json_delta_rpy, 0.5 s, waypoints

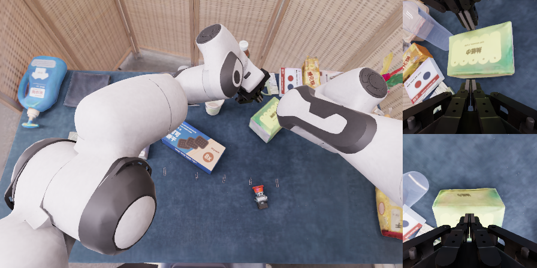R 622 -235 115, 19 19 -96, -75 66 -2, 1. L 693 -143 112, 1 -57 -82, -71 58 -40, 1. Camera 261 20 819, 36 2 -93, 11 -99 2

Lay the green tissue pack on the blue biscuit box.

{"right": {"position": {"x": 5.7, "y": -6.1, "z": -9.5}, "rotation": {"roll": 1.1, "pitch": 0.3, "yaw": 1.0}, "grip": 0.00}, "left": {"position": {"x": 6.6, "y": -5.5, "z": -12.7}, "rotation": {"roll": 2.2, "pitch": 0.5, "yaw": 0.1}, "grip": 0.00}}
